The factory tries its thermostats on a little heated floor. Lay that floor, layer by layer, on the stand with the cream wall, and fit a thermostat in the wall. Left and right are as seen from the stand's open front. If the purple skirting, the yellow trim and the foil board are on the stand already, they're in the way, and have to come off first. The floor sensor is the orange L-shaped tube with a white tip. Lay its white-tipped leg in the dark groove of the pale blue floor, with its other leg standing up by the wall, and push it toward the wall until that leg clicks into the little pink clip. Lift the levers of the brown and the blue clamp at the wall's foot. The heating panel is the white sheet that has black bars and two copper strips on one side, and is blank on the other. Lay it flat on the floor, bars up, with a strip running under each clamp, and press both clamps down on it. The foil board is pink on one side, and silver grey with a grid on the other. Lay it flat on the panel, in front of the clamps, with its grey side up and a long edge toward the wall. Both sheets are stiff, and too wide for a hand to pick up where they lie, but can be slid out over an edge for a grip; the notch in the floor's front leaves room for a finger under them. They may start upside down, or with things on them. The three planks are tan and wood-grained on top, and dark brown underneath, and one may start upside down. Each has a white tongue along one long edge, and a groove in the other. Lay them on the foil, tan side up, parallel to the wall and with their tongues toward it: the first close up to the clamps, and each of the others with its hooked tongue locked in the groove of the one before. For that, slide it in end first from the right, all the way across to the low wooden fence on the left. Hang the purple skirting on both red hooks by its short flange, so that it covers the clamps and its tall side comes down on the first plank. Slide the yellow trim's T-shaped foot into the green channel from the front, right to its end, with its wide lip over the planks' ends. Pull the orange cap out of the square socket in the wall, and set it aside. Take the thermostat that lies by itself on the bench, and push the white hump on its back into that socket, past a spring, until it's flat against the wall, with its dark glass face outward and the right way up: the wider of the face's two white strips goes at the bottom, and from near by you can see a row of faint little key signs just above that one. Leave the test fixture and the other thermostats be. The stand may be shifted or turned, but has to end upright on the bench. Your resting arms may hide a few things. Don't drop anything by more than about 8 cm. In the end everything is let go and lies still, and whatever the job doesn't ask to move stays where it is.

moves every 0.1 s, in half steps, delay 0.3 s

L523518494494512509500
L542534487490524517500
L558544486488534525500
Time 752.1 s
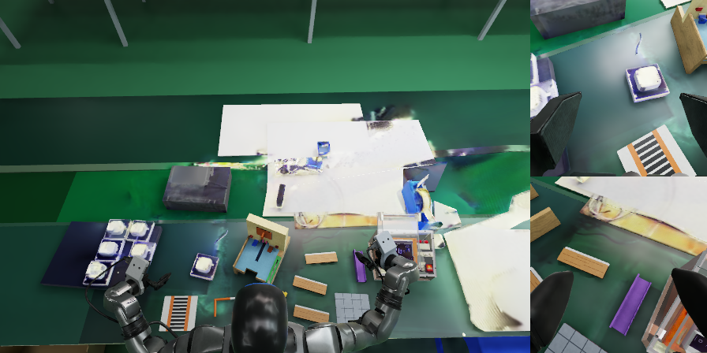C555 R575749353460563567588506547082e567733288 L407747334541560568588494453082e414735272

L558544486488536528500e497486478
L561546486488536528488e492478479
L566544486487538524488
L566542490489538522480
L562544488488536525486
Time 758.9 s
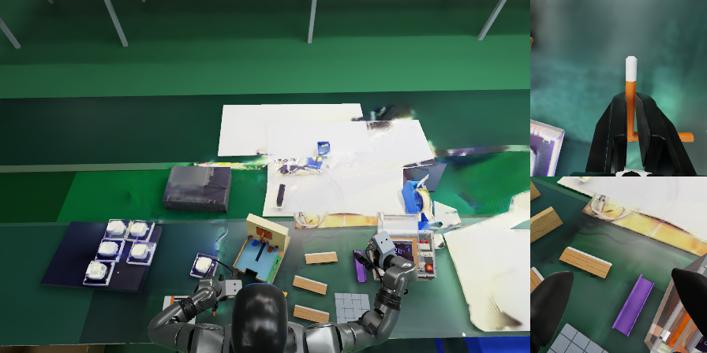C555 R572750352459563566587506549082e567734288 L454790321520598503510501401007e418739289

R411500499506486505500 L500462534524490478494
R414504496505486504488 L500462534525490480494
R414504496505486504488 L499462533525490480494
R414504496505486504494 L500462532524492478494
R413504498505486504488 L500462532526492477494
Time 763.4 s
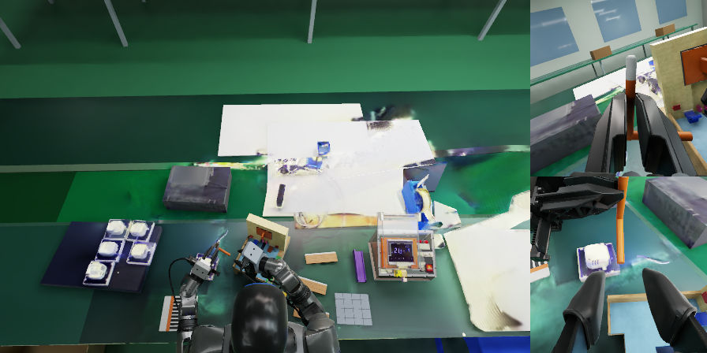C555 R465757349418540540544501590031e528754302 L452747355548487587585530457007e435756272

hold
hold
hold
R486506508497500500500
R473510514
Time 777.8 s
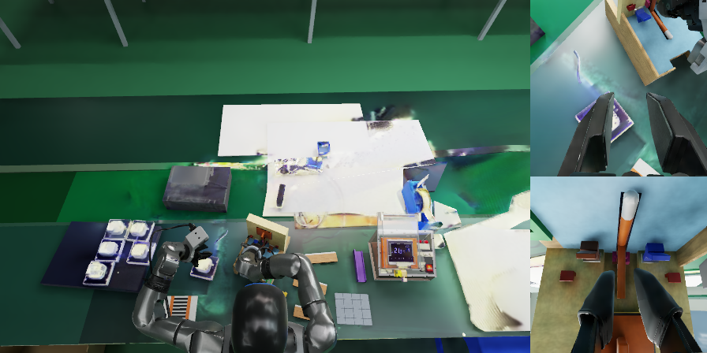C555 R487772363527575560408503539016e512715325 L444751349553578533561492421026e413721295

hold
R501500494498508514500
R503500490494518526500
R504502485491524536500
R501504480489524540500
R499504478489524540500
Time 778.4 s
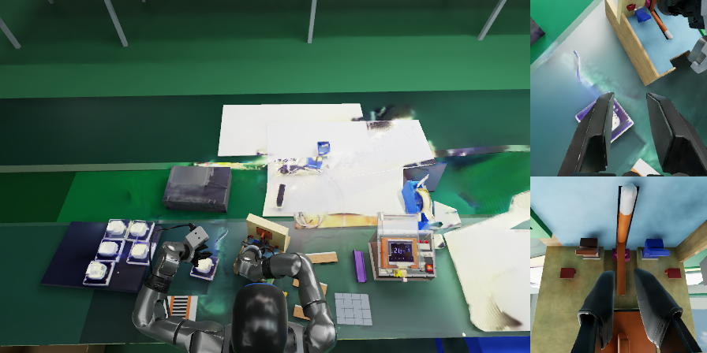C555 R487771363526576560409499541016e513715325 L444751349553578533561492421026e413721295

R498504480489524540500
R498502480490524539500
R499500481490524539500
R496500481492524540494
R496500481490522541494
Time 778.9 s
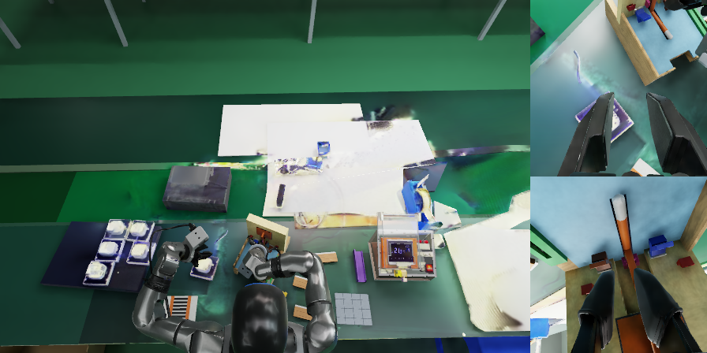C555 R489771360515585550422479559016e521716326 L444751349553578533561492421026e413721295

R495498482490522541495
R495496482492522540500
R495496482492524540500
R496494483492524540500
R494492485492522540500
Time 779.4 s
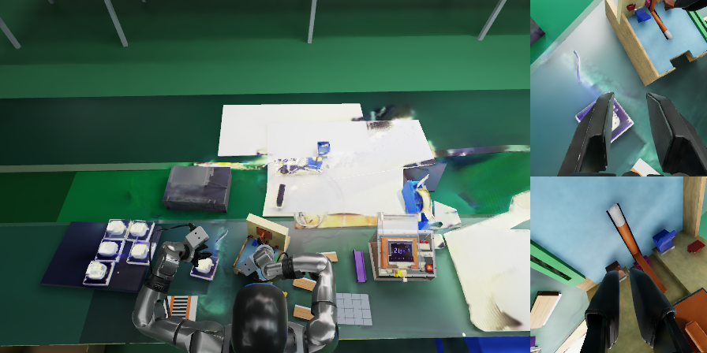C555 R490771357499590543443464574009e529720326 L444751349553578533561492421026e413721295

R494492485492522540500
R495492486492522540500
R496490488492524540500
R496490488493524542500
R498490490494522541500
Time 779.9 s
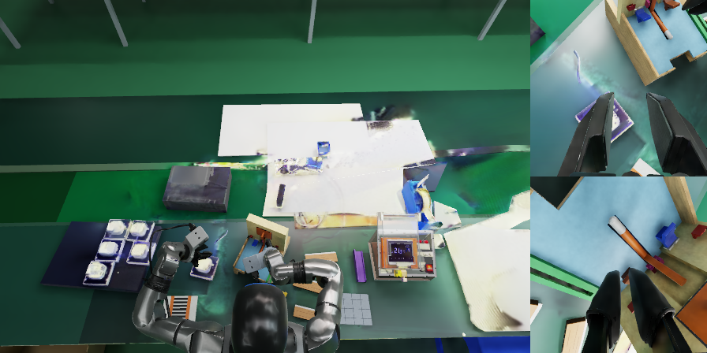C555 R491772354481590539470457585008e537728322 L444751349553578533561492421026e413721295

R499488491494522541500
R500488493494522541500
R501488494494524541500
R502488496494522541500
R500488497495520538500 L525514504505492497500
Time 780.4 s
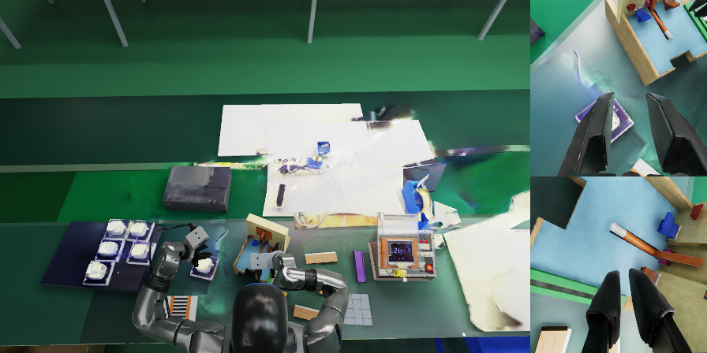C555 R492772351464585538500459591008e543737316 L444751349553578533561492421026e413722295

R499488496495518535500 L551528510511482492500
R498488497498514528500 L556528510511480492500
R500492497498514528500 L554524511514478495500
R502494499496514529500 L556530514514476495500
R502494499497512527500 L553530509511478495500
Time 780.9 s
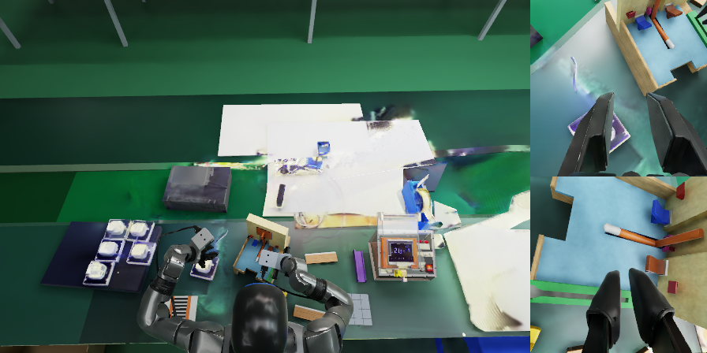C555 R494772350450576541526468591008e546745306 L450754351554575539565493424026e415727295

R504494502498512528500 L551530510512478496495
R508498504496514529500 L556534510513476498495
R507498503497514527500 L550532509513480498500
R509496506497514527500 L550534512514478500494
R509500506496516529500 L556536514515476497494
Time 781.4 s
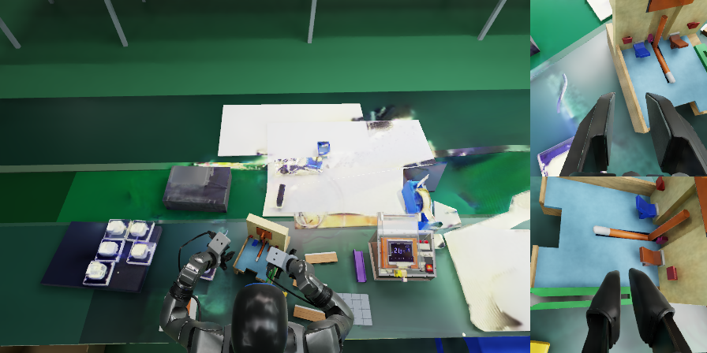C555 R496772351442568546543477587008e547750299 L464760354550567555576495435024e425742297

R508500504495512528500 L556530510514482495500e549534483
R508498504497512527500 L549528510513482498494e541526481
R507498503496512525500 L549530507513484498494
R506500501497510524500 L552528505512486496500
R503498500498508518500 L537520504512488499500
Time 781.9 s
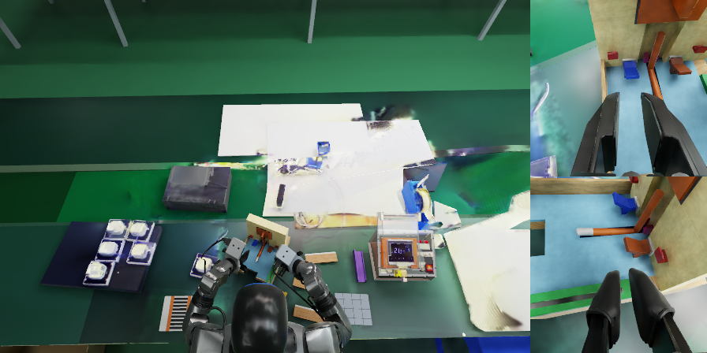C555 R500773353437558552557489581008e546754292 L475768357542559569587498450016e438753294

R498498497499502513500 L533516501510490498494
R493496493500500507500 L530514501508492497494
R491498491 L529512499508494497500
R490498490 L526510499506496498500
R490496490 L525510497506496498500
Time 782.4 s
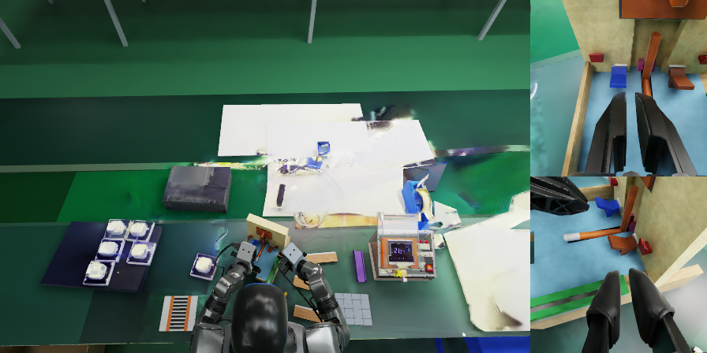C555 R502774355435552556564498577008e544756289 L482773360533552578592499461005e445757290

R490496492 L527510496505496497500
R492498496 L527510496507496495500
R495500496 L524506496505498497500
R498500497 L520500493
L519498492
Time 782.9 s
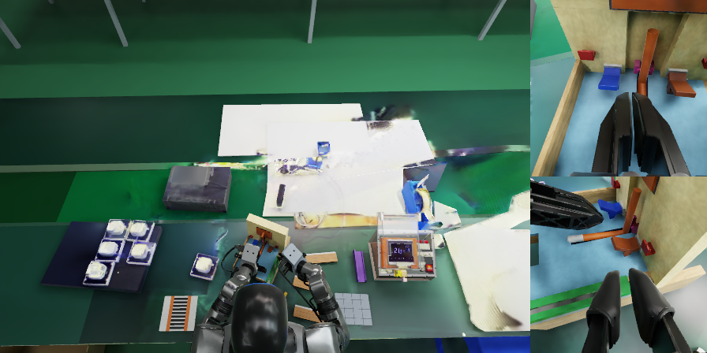C555 R502773354434551556564499577008e544756288 L485776361529549582595499468002e448758289

L519498492
L519496492
L518496490
L514496492
L509498496
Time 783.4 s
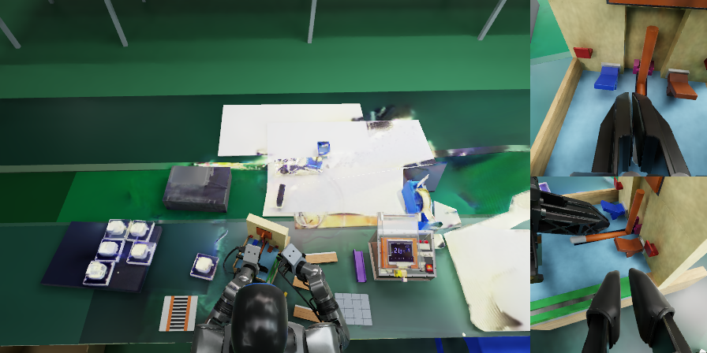C555 R501773354434550555563499577008e544756288 L486777361527548584595499469002e450759288

L503500498
hold
hold
hold
hold
